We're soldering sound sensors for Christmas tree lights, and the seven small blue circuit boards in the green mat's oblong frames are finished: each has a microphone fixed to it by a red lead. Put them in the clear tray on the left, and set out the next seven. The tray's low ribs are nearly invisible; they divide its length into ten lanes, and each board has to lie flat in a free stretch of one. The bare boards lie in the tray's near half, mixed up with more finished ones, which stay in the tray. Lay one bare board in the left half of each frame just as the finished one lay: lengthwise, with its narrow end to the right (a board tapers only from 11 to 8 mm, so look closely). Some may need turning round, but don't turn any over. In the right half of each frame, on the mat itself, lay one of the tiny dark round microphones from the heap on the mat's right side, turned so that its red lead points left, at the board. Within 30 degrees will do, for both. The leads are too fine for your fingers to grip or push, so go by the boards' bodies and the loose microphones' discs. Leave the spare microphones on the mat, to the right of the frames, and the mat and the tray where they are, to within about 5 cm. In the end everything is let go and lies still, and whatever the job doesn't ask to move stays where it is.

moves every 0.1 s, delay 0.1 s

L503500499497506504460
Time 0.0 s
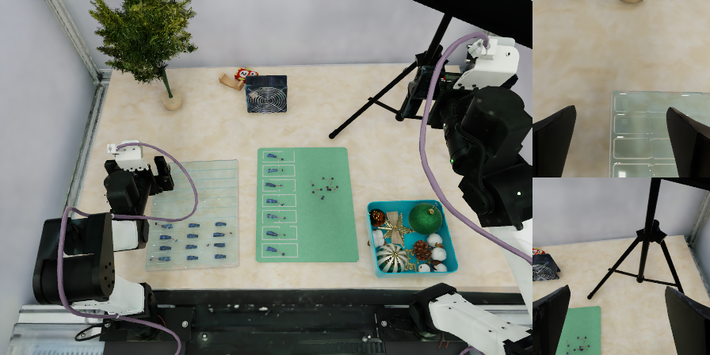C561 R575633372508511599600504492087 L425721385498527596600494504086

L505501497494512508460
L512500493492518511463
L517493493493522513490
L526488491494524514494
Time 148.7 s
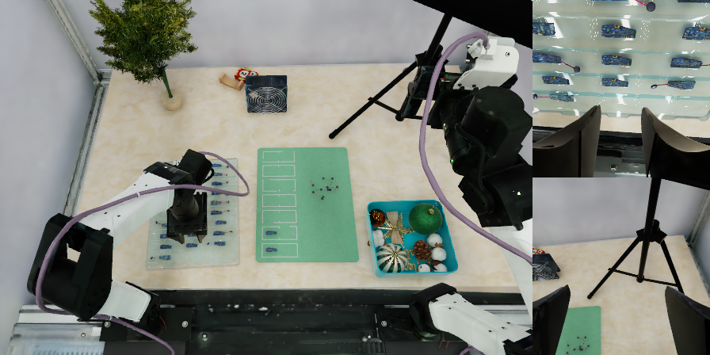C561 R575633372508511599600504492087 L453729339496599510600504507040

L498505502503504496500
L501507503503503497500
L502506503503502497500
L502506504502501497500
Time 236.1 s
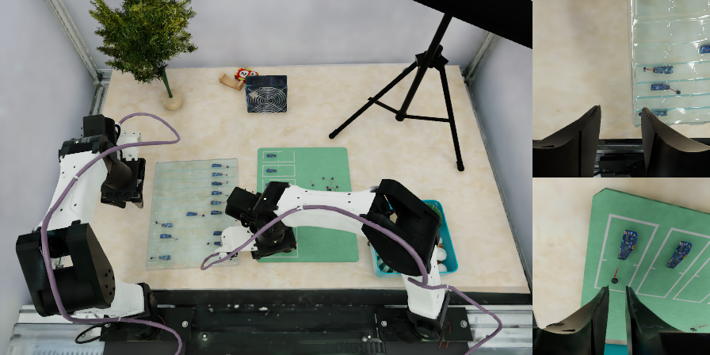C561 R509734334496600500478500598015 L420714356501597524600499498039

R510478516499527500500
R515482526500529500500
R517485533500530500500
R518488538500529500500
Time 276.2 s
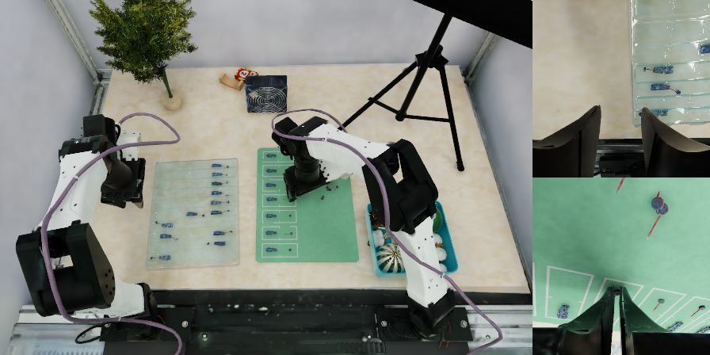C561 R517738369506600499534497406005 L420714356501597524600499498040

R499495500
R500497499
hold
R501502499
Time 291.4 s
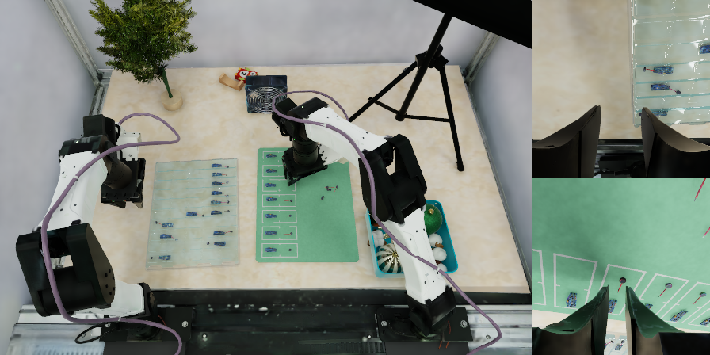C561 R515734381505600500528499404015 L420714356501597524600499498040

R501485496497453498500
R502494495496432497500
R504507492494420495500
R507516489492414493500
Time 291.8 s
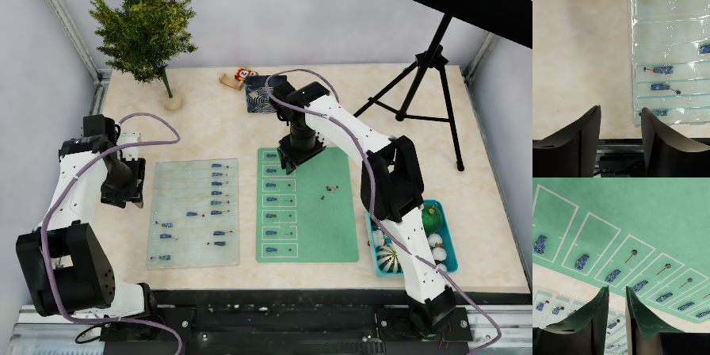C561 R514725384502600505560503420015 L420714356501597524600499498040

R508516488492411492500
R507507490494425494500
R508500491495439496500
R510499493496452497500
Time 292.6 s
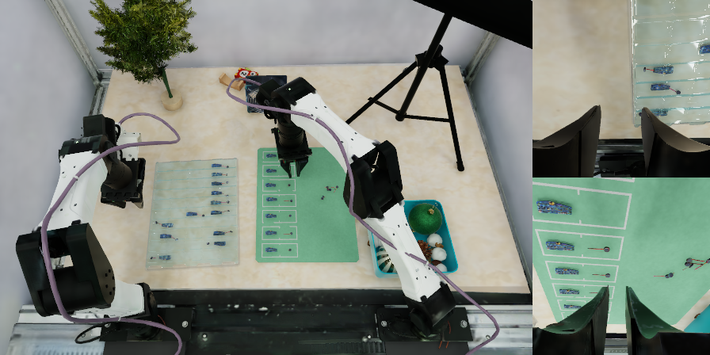C561 R517725381505600503598495517015 L420714356501597524600499498040

R510506497498466501500
R509497500501466503500
R508490503502466505500
R510489503503466506500
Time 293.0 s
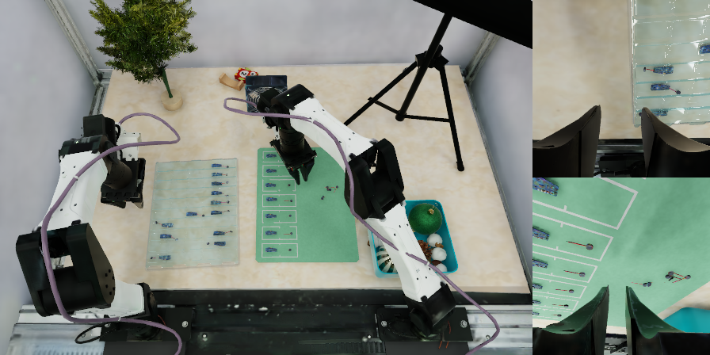C561 R521729378507600499589494545015 L420714356501597524600499498040

R511491504502466506500
R515495503501467505500
R516497504501467505500
R519498503501467505500
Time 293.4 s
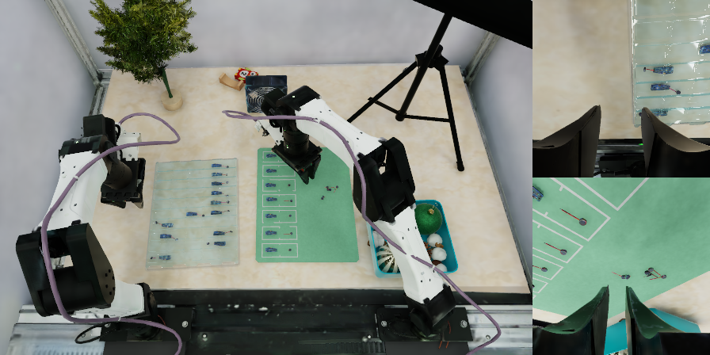C561 R525727378506600500572496569015 L420714356501597524600499498040

R521497503501467506500
R520497504502467506500
R517497505502467506500
R515499505502467506500
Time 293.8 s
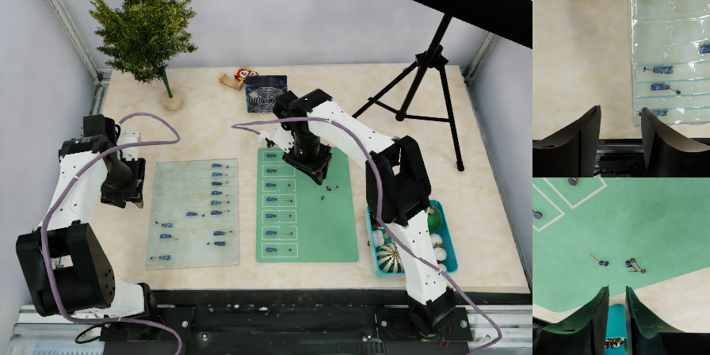C561 R533726377504600499551499586015 L420714356501597524600499498040

R514501504501467506500
R513502503501467506500
R512502503501467506500
R509501503501467506500
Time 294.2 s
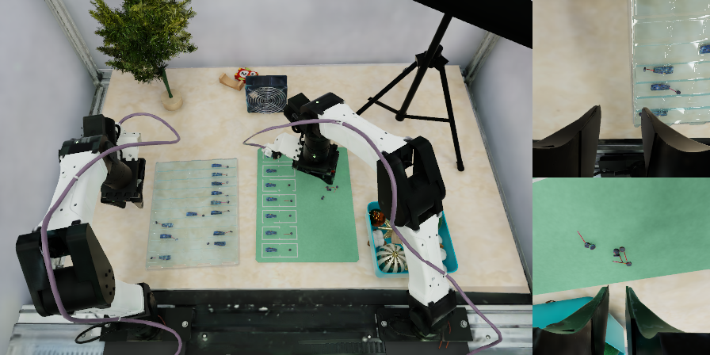C561 R538726376503600499528500596015 L420714356501597524600499498040

R508501503501466506500
R506501503500466506500
R505502502500467505500
R504502502500467505500
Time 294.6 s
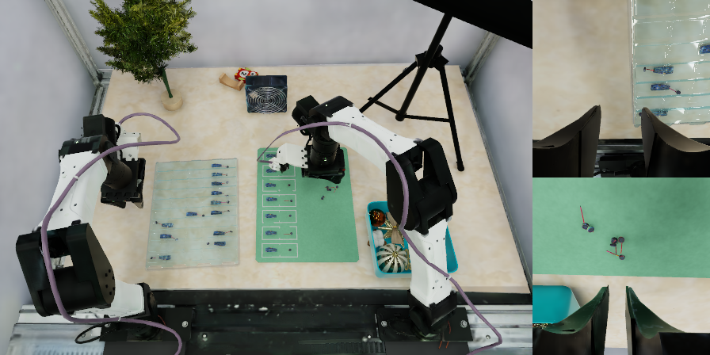C561 R542726376501600498500502600015 L420714356501597524600499498040

R503502500500467505500
R501503500500467505500
R500504501500467505500
R498509501500475505500
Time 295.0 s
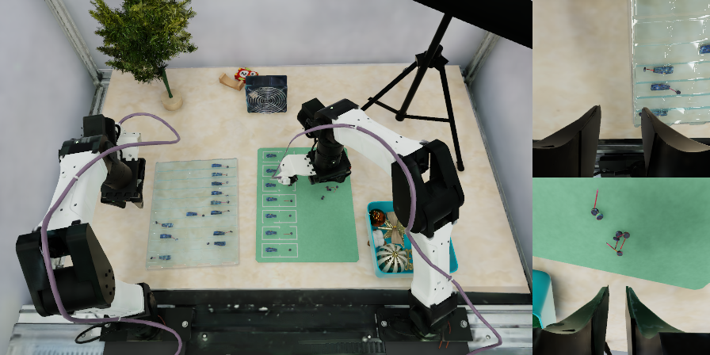C561 R544727377500600497468503595015 L420714356501597524600499498040

R497513501499483505500
R497514500499491505500
R497514500500494504500
R498515498499496504500
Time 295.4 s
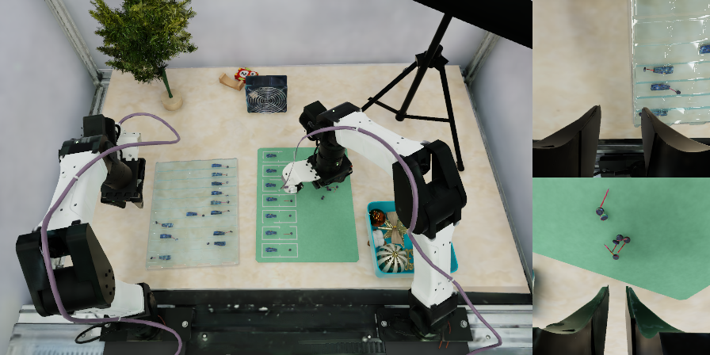C561 R544728377499600497455502589015 L420714356501597524600499498040

R498516498499497503500
R498516498499497503500
R498515498499498503500
R499513497498498503500
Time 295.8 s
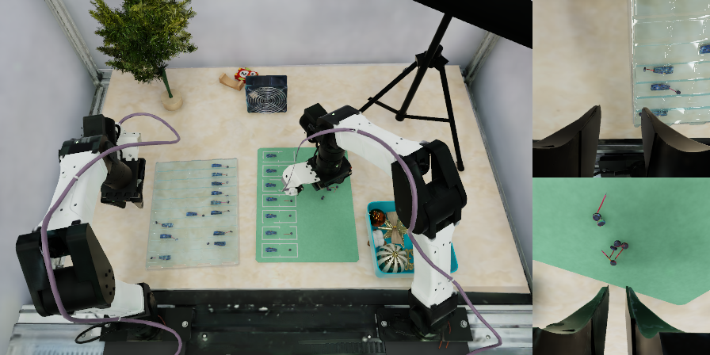C561 R543730378499600498454501589015 L420714356501597524600499498040

R499511497498498503500
R499510497498498503500
R499510496497498503500
R499510496497498502500
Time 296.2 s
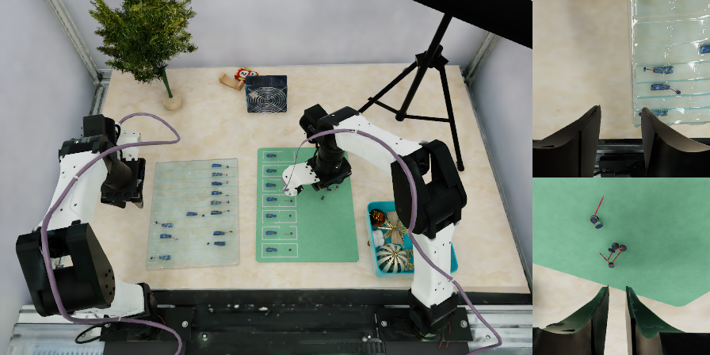C561 R543731378498600499453500588015 L420714356501597524600499498040

R500508496498498502500
R499506497
R499505498
hold
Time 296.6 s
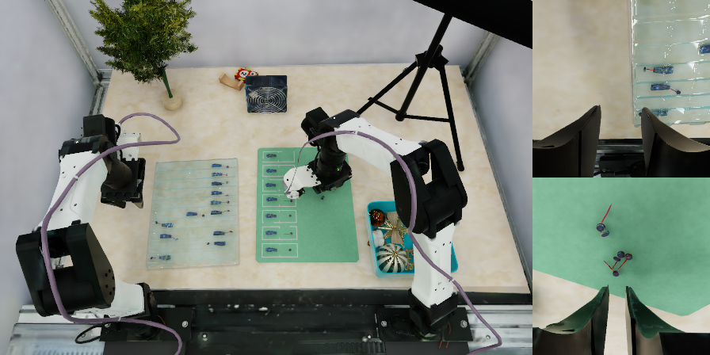C561 R543733377497600497452501588015 L420714356501597524600499498040

hold
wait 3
R500491501
R500483502
R499483502
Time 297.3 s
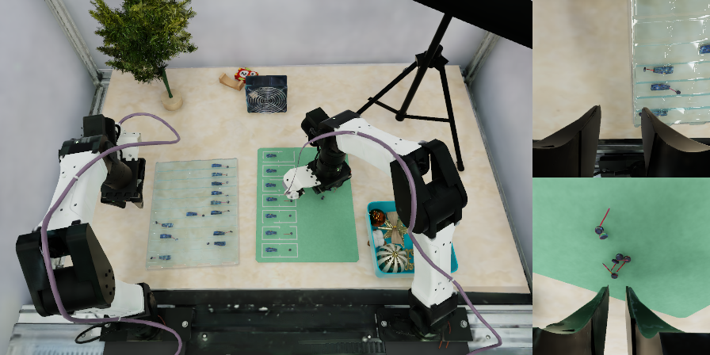C561 R543734377496600497452501587015 L420714356501597524600499498040

R498484504
R499488503500524500515
R499490502499547499515
R499491503498568499512
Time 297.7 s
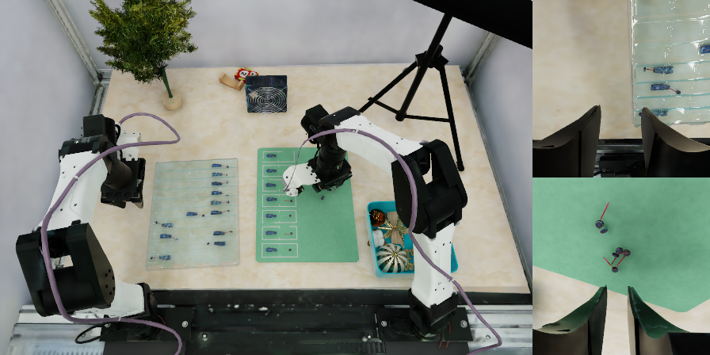C561 R543731377496600497458501591024 L420714356501597524600499498040

R500496501496580498500
R501500497494586498500
R501499495494589498500
R498498495495590498500
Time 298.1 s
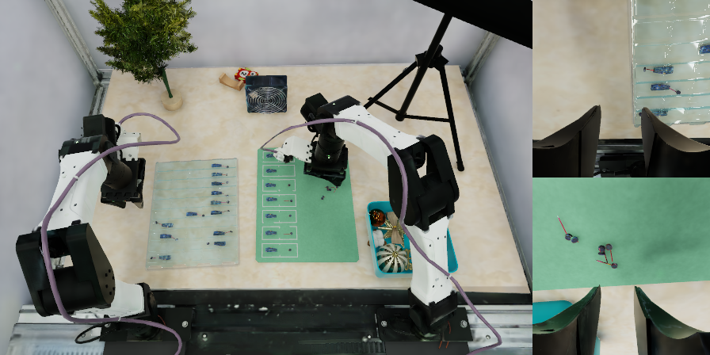C561 R543730379495600498524503597030 L420714356501597524600499498040

R497497497495590498500
R495497499495590498500
R495497500495590498500
R492493499498575498500
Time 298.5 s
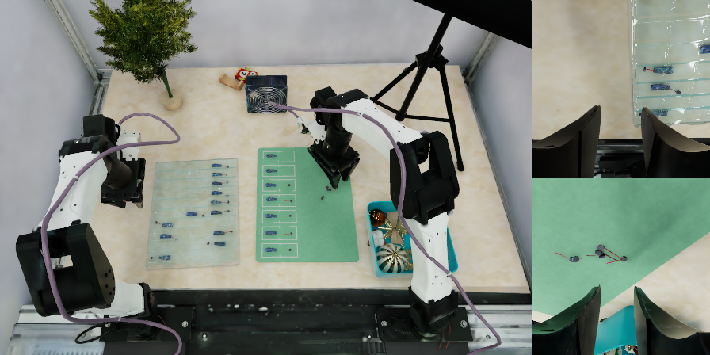C561 R545730377496600497587505548030 L420714356501597524600499498040

R490490498501559497500
R486490492503545496500
R484491486504538495500
R486489490506527496500
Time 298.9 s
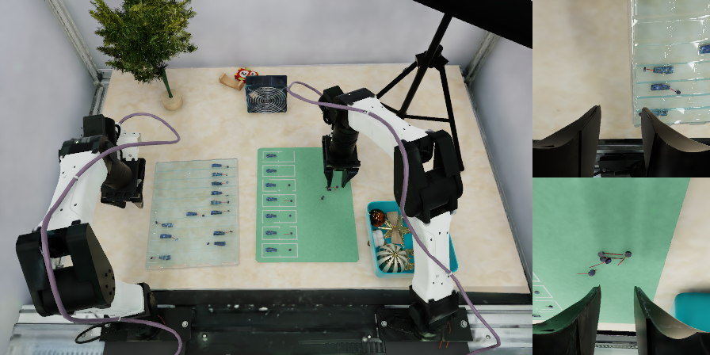C561 R543730375497600495600503494030 L420714356501597524600499498040

R488488496508526495500
R492490502509527495500
R497497503508522495500
R498501504507515496500
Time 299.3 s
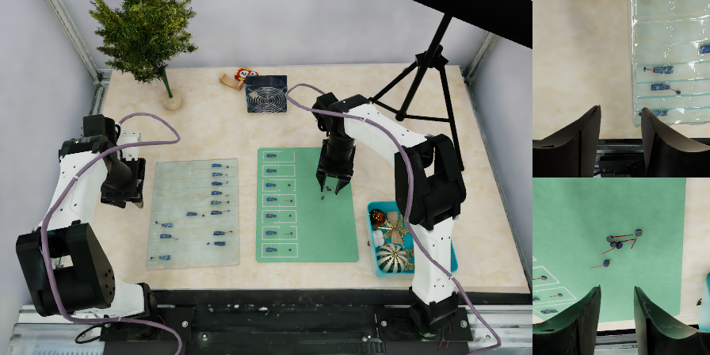C561 R539730371500600497596499472030 L420714356501597524600499498040

R499502506507509497500
R499502507507506497500
R499503507506504498500
R500503506505503498500
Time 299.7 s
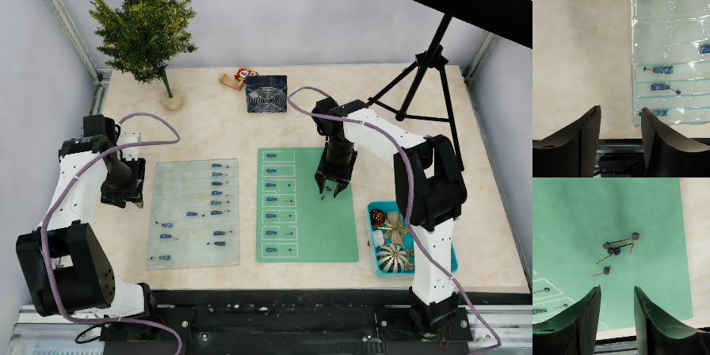C561 R539732371501600498593498464030 L420714356501597524600499498040

R500504505505502498500
R500503505505502497500
R500501504504502497500
R500498505504502497500
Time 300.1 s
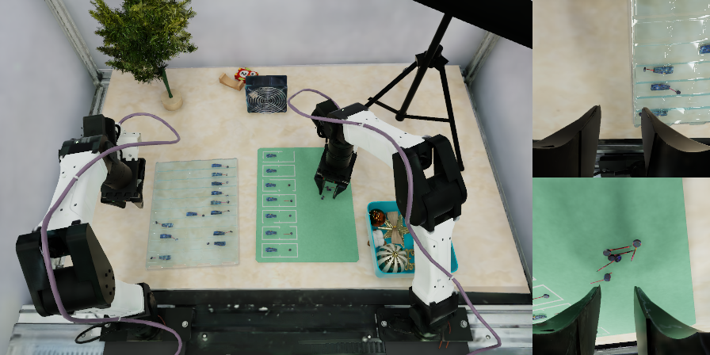C561 R539734371501600499593499464030 L420714356501597524600499498040

R500498504504502497500
R500498504504502497500
R500498504504502497500
R500498503503502498500
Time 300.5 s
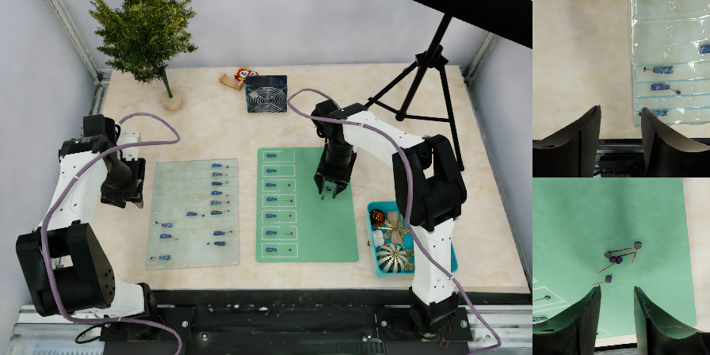C561 R539734371501600500593499463030 L420714356501597524600499498040

R501498502502502498500
R501497502
R501497501
R500497500
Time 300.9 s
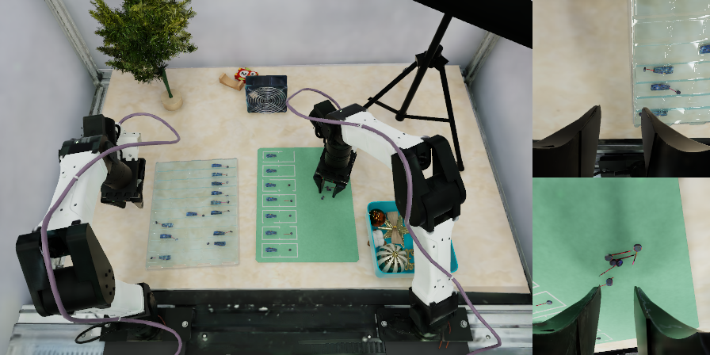C561 R539734372504600502592497462030 L420714356501597524600499498040

R500497500
R499497500
R500497500
R500497500
R500497500
R500498500
hold
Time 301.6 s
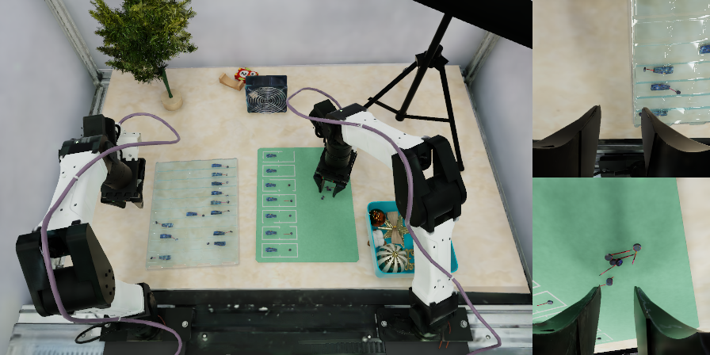C561 R539734372504600503592498461030 L420714356501597524600499498040

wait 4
R499503501
R499506502
R499509502
R499511502
R499514502
R500515501
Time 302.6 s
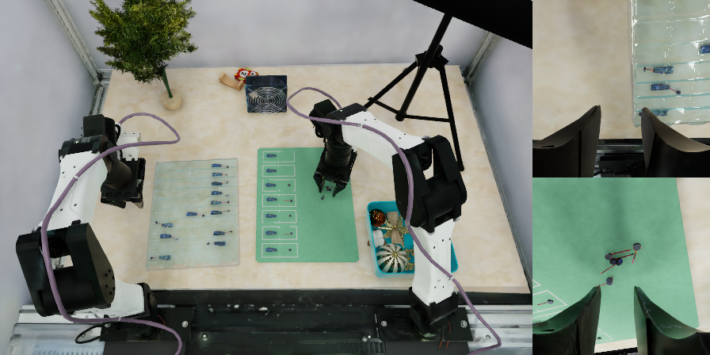C561 R539734372504600503592498461030 L420714356501597524600499498040

R500516500
R501516498
R501516498
R502516497
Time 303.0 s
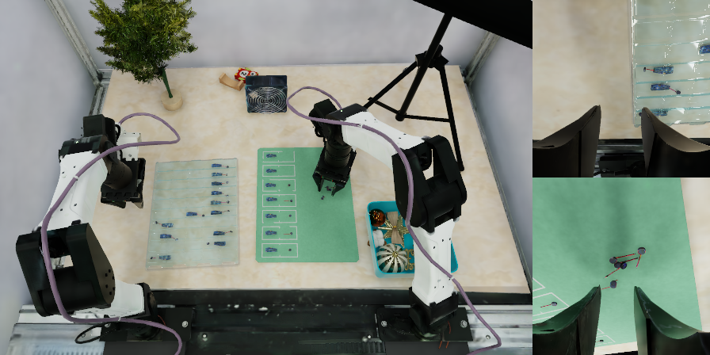C561 R538734373503600505592499461030 L420714356501597524600499498040

R502515497
R502515496
R502515496
R502514497
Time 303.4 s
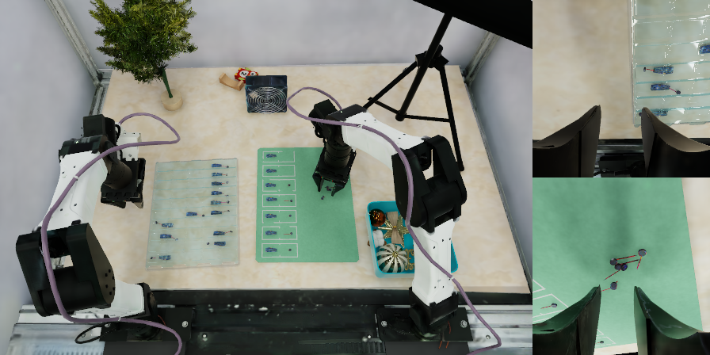C561 R538735373503600505592499461030 L420714356501597524600499498040

R501511498
R501508499
R500503499
hold
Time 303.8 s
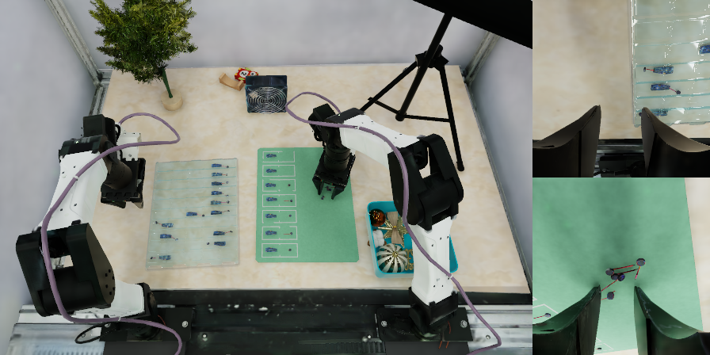C561 R539738373504600503592498461030 L420714356501597524600499498040

hold
hold
R500499500500500501470
R500499500500500501470
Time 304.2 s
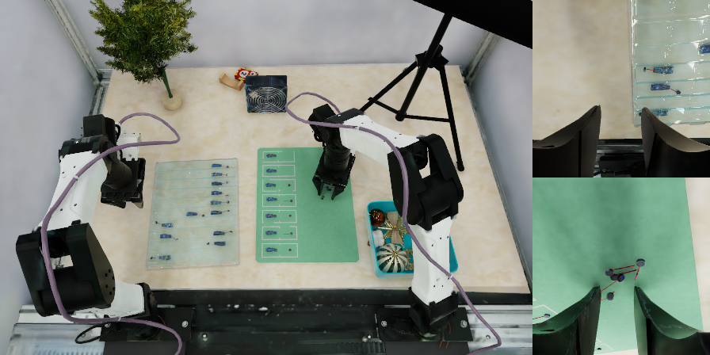C561 R539738372504600503592498461025 L420714356501597524600499498040

R500499500500500501481
hold
hold
hold
